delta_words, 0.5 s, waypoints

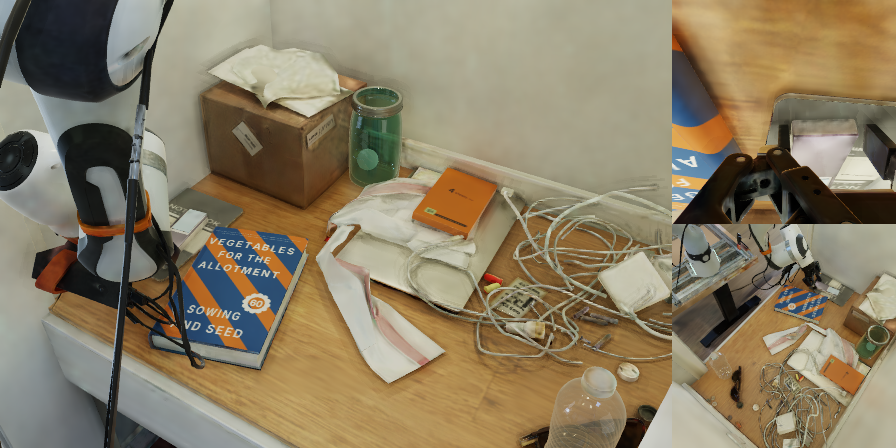R -284 644 736, 17 84 52, -93 -3 36, 57. Camera 662, 0 62 78, 100 0 0

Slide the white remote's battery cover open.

R right 3 up 21 away 6 tipleft 1 close 1
